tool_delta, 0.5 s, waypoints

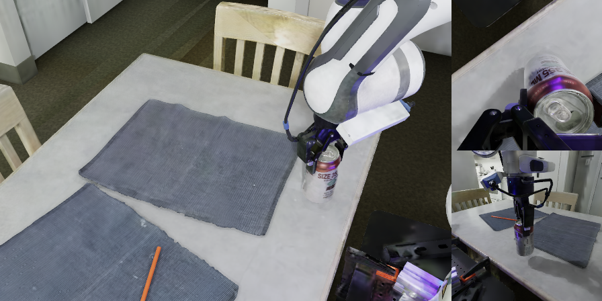R 195 669 712, -1 100 2, -86 0 -52, 65. Camera 798, 0 67 75, 100 0 0

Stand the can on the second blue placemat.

R430555496501503585501
